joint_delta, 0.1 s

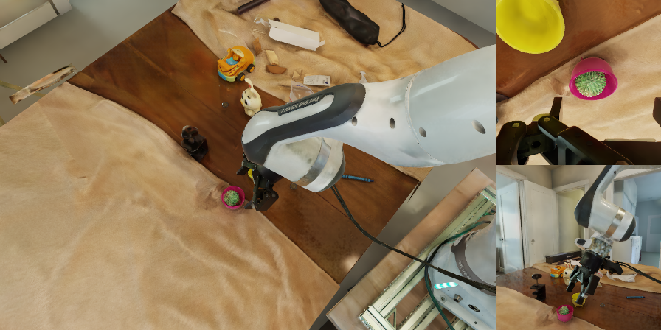R joints 60 14 -30 -139 92 158 -115, 467 272 80, 25 47 -85, -88 47 1, 88. Camera 186 478 896, 36 -28 -89, -65 -76 -2

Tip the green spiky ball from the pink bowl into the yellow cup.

R496507502507486502514499
